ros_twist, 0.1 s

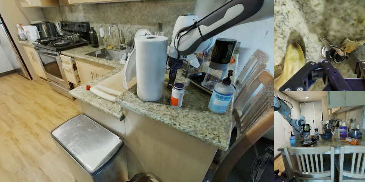R 680 51 14, 10 4 -99, -64 77 -3, 37. Camera 263 586 383, 69 -50 -53, -60 -80 -2

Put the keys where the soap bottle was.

twist: {linear: {x: -0.017, y: -0.004, z: 0.117}, angular: {x: 0.00, y: 0.00, z: 0.00}}
gripper: {position: 0.000}
